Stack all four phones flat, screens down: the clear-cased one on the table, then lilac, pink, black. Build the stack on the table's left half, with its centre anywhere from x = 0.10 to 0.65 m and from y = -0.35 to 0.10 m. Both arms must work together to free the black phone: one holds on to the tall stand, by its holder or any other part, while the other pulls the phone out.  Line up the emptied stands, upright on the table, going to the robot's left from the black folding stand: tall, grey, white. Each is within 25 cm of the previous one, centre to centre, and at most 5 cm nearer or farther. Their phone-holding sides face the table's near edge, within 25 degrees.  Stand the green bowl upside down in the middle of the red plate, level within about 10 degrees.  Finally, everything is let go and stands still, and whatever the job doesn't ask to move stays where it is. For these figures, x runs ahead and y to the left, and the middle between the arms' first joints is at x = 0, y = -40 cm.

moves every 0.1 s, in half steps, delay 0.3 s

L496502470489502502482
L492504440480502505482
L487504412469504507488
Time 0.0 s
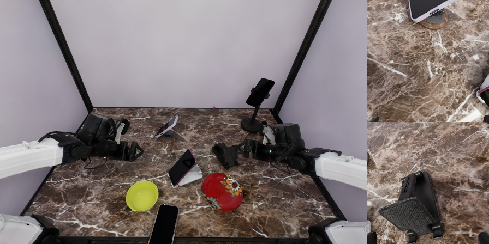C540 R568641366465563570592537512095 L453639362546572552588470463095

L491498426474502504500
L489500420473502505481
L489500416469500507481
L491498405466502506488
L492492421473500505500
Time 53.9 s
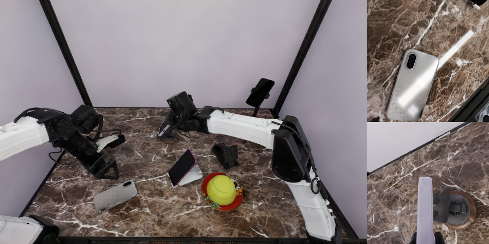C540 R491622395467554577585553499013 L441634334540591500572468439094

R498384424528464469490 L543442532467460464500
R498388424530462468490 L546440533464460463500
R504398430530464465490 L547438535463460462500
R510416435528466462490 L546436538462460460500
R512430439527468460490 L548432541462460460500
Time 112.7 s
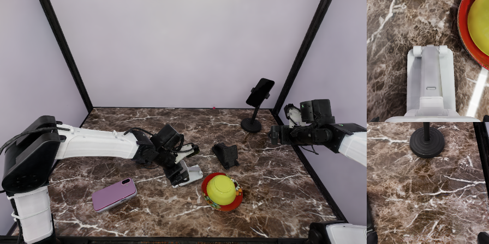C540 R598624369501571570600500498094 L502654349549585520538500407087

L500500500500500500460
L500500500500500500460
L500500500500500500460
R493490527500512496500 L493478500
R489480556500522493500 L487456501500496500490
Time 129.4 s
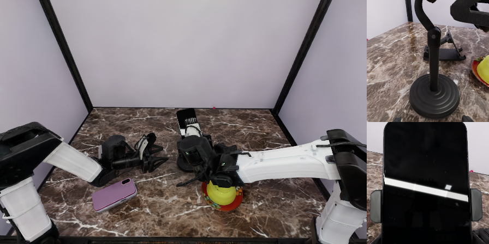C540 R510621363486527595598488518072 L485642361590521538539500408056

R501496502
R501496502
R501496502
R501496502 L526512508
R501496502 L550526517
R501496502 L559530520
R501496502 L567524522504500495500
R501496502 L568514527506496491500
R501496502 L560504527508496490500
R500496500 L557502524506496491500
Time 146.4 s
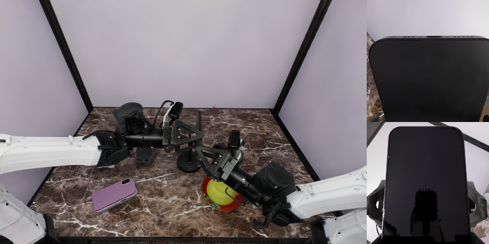C540 R511597328420471552501586551072 L514594334600502497501413451094

L498496501502500499460
L500496500500500500460
L499496498500502500460
L499496498500502500460
L499496498500502500460
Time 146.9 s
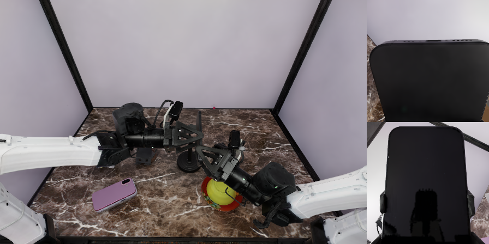C540 R511597328420470552501586551072 L515593334600502498501413450071

L499496498
L498496501
hold
hold
L500498496
L500498496
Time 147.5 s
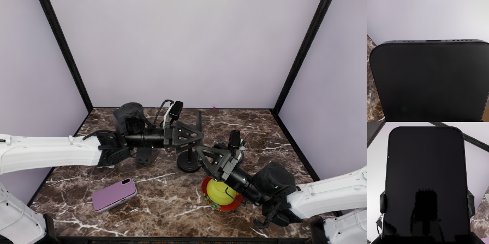C540 R511596328420470552501586551072 L515593334600502498501414450071

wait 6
R498502501500500500524
R498502501499500498524
R498502501499500498522
hold
L499496503
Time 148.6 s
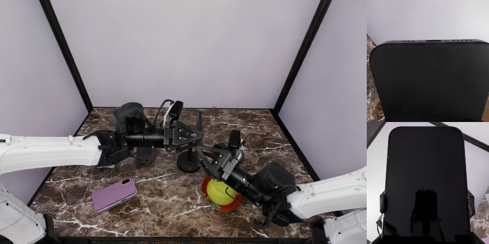C540 R511596328420470552501586551094 L515593334600502497501413450071

L499496503
L499496503
L499496503
R518508487 L476514496503496510490
R537514476 L452532487507496519490
R537516473 L452534487507496519490
R542526470 L445556482510498529490
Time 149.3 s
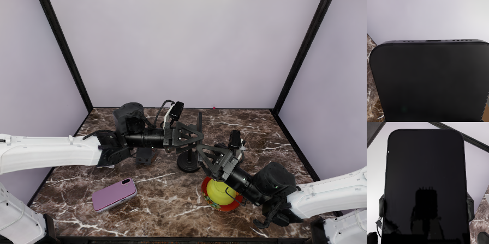C540 R511596328420470552501586551094 L515593333600503496501413450071

R540532466 L447582483512498539490
R535532469 L456590485508498540490
R523518479 L449602482509498546490
R506508491 L444606480511500549490
R499516494 L451592485510500543490
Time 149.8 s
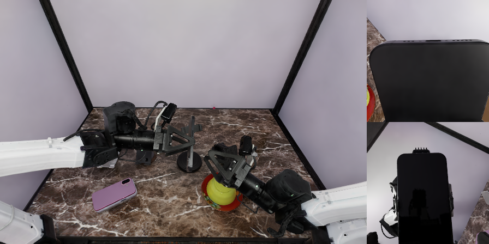C540 R520599323420471552501586550094 L507597329599515497511417445071

R499516494 L443596483512502547490
R499516494 L436602480512504551490
R499514494 L446588484510502543490
R498510497 L437586484511504545490
R499504498 L430586484513506548490
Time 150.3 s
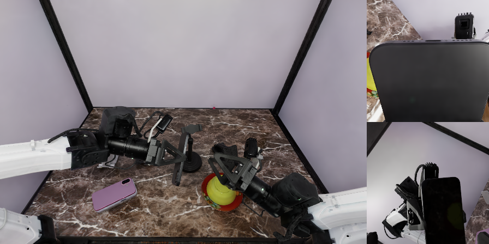C540 R521599322420470553501586551094 L499608326593537497528426439071

L441574487510506540490
L430574489512508544490
L422572491515510547490
L408576495516512553490
L401574494516514558490
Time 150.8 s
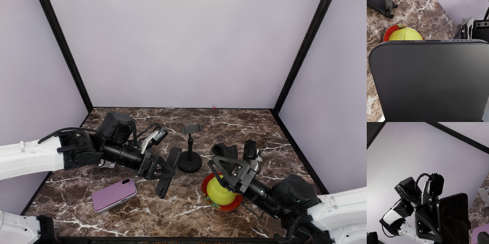C540 R521600322420471552502586551094 L491619323582557498541437434071

L424552497512512544490
L421550496511514545490
L413554499510514548490
L425546499508512540490
L417552501505512544490
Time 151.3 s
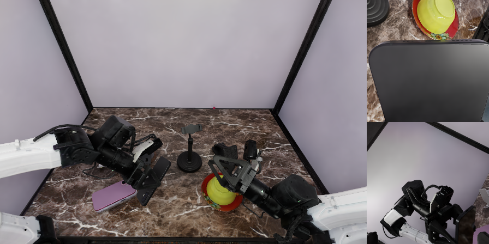C540 R521600322420471552502586551094 L477629323563578499551457425071

L409554501506514548490
L421546501503512543490
L415550502502514546490
L407556505500516551490
L415552502499514545490
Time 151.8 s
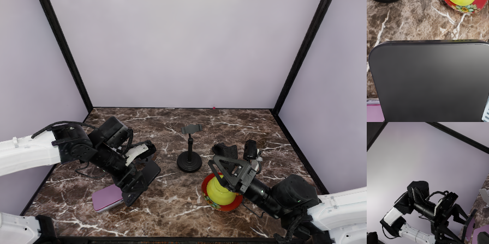C540 R521600322420471552502586551094 L467634325548588502554472421071

L407554505498514550490
L402552503498516550490
L408550502496514547490
L405554501494512548490
L409556496492512545490
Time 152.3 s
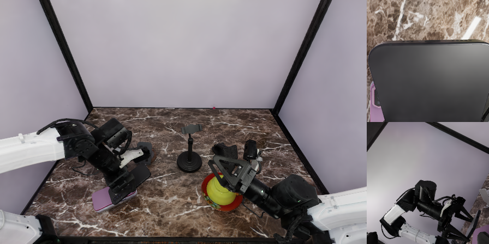C540 R521600322420471552502586551094 L456640328530595504553487416071

L413558492489512544490
L422564484486510539490
L432566476486508534490
L441562472485506530490
L448556475487504524490
